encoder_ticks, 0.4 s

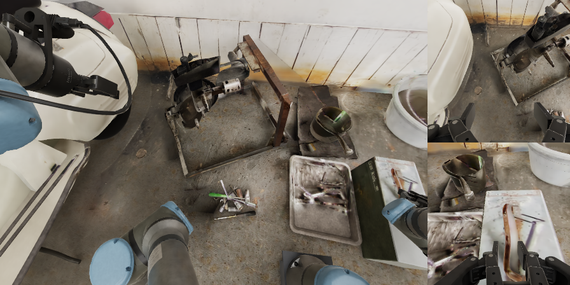R joints -139 -112 -139 12 116 -36, 316 -660 224, 65 -6 -76, -11 -99 -1, 33. L joints -46 -53 -110 -85 72 41, 372 340 617, 49 2 -87, 0 -100 -2, 88. Camera 73 0 939, 49 10 -87, 11 -99 -5
471,772,462,2185,3370,1643,33,1530,1443,800,1078,2868,2511,88

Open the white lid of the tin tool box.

481,749,468,2206,3365,1652,32,1530,1443,800,1078,2868,2511,88
